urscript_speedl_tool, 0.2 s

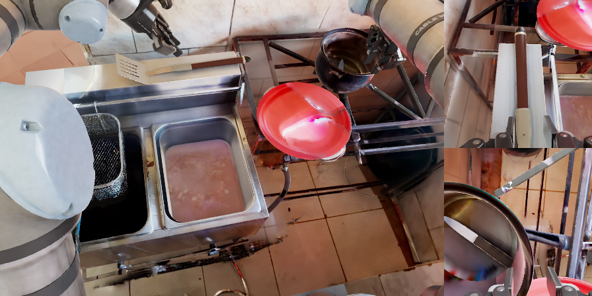R 474 632 635, 0 100 0, 25 0 -97, 38. L -78 598 628, 55 82 13, 23 0 -97, 34. Camera 1630, 6 87 48, 100 -7 0

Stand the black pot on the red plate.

speedl(in_tool([-0.001, -0.001, 0.082, 0.00, 0.00, 0.00]), a=5) # right
rq_move(145) # right
speedl(in_tool([0.003, 0.003, -0.001, 0.00, 0.00, 0.00]), a=5) # left
rq_move(155) # left
